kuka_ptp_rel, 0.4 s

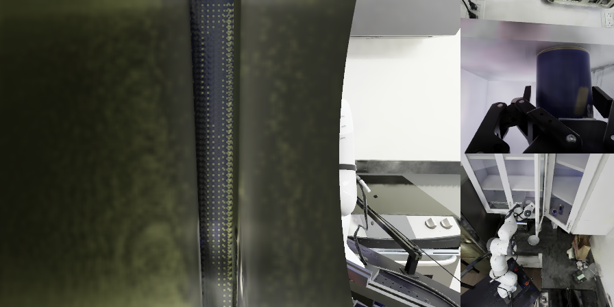R joints 27 11 6 -99 55 163 -64, 672 422 529, 58 66 -49, -75 66 -1, 80. Camera -346 808 785, 69 -64 -34, -68 -74 0

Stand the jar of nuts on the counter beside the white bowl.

PTP_REL {A1 -0.68, A2 -0.01, A3 0.58, A4 0.10, A5 -0.35, A6 -0.46, A7 0.16}
GRIP(29.0)
